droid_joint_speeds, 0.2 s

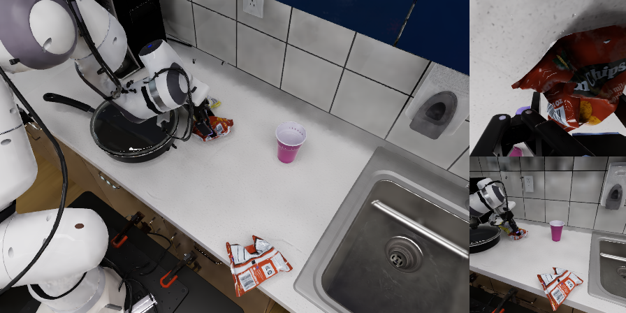R joints 45 34 -31 -127 -21 163 85, 581 87 41, 25 -32 -91, 75 66 -3, 75. Camera 38 -383 887, 47 33 -82, 58 -82 0

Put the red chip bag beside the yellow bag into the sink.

[0.01, 0.00, -0.01, 0.00, 0.02, 0.01, 0.00, 0.62]
